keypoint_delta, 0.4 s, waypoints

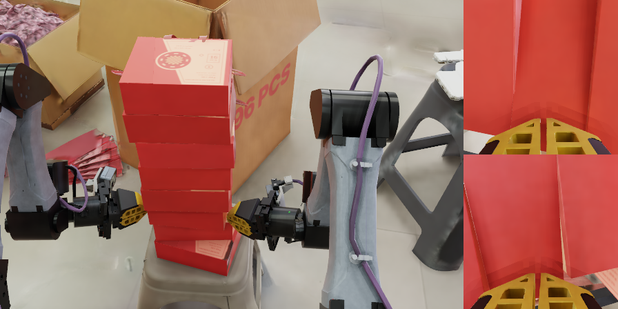R 8 676 556, -91 24 33, 21 97 -12, 0. L -172 671 575, 93 22 31, 21 -97 7, 0. Camera 618, 0 68 74, 100 -1 0

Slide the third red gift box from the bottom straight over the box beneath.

R497496502497497496497497497 L505498500502500495502500494
